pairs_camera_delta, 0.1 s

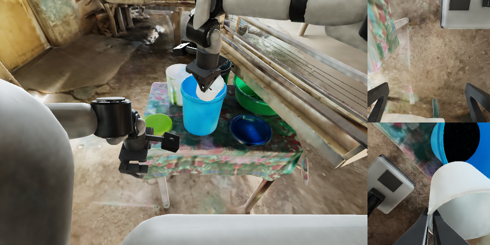R 61 -104 550, 1 58 81, 68 -60 42, 5. L -120 111 523, 0 69 72, -1 72 -69, 89. Base. Camera 625, 0 -69 -72

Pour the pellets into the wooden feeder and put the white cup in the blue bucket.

R: position x=+24 y=+3 z=+7 rotation rx=+0.5 ry=+1.4 rz=+2.3 grip=-5 | base forward=+0 left=+0 turn_left=+0.0
